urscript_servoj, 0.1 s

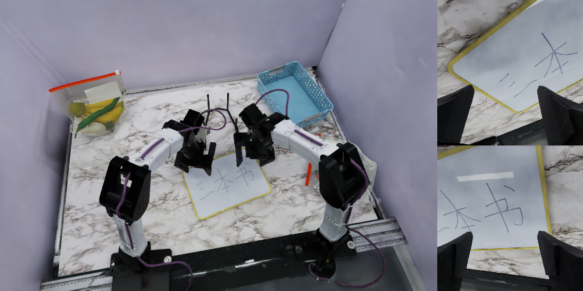R joints 31 108 82 -51 -4 31, 304 -88 73, 15 18 -97, 1 -98 -18, 85. L joints -28 109 81 -52 12 -13, 294 101 59, 4 -25 -97, -29 -93 23, 85. Camera -105 48 971, 48 -3 -88, -8 -100 -1
servoj([0.5334, 1.8870, 1.4391, -0.8955, -0.0703, 0.5450]) # right
rq_move(12) # right
servoj([-0.4958, 1.9107, 1.4091, -0.9055, 0.2059, -0.2314]) # left
rq_move(12) # left

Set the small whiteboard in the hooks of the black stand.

servoj([0.4851, 2.0122, 1.5952, -0.9675, -0.1427, 0.2372]) # right
rq_move(13) # right
servoj([-0.4920, 1.8003, 1.2904, -0.8268, 0.1202, -0.4856]) # left
rq_move(11) # left
